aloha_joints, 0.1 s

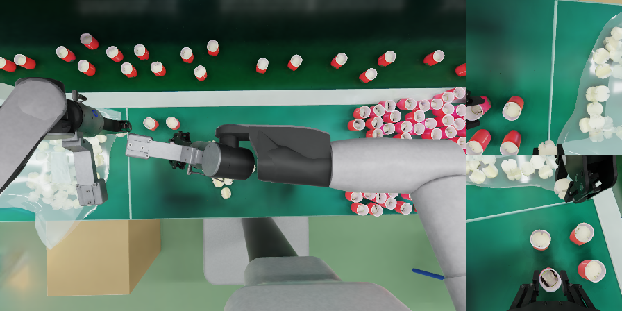R joints 60 -2 -95 -81 72 48 -14, 300 262 40, 12 53 -84, 98 -21 0, 29. L joints -103 73 127 -98 36 -54 -47, 343 379 75, -1 0 -100, -9 100 0, 25. Camera 281 117 731, 0 -1 -100, -1 -100 1
[-1.801, 1.281, 2.216, -1.712, 0.637, -0.943, -0.827, 0.35, 1.041, -0.043, -1.658, -1.411, 1.249, 0.831, -0.236, 0.41]

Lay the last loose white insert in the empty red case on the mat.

[-1.801, 1.282, 2.216, -1.712, 0.637, -0.943, -0.827, 0.26, 1.040, -0.043, -1.658, -1.411, 1.248, 0.830, -0.236, 0.28]
